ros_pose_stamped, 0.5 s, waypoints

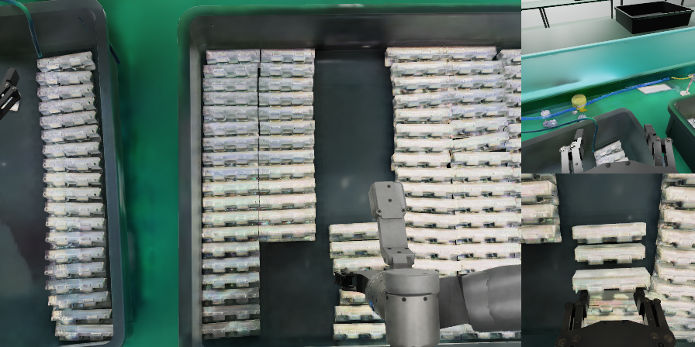R 219 -137 78, 19 3 -98, 0 -100 -3, 55. L 464 339 325, 92 -25 -29, -26 -97 1, 72. Camera 177 20 1046, 20 -1 -98, -4 -100 0
right_pose: {position: {x: 0.2193, y: -0.1367, z: 0.0782}, orientation: {x: -0.995, y: 0.002, z: -0.094, w: 0.014}}
right_gripper: {position: 0.0549}
left_pose: {position: {x: 0.4639, y: 0.3394, z: 0.3248}, orientation: {x: 0.796, y: -0.100, z: 0.591, w: 0.082}}
left_gripper: {position: 0.0724}

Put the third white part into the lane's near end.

right_pose: {position: {x: 0.2183, y: -0.1366, z: 0.0559}, orientation: {x: -0.996, y: 0.003, z: -0.092, w: 0.014}}
right_gripper: {position: 0.0438}
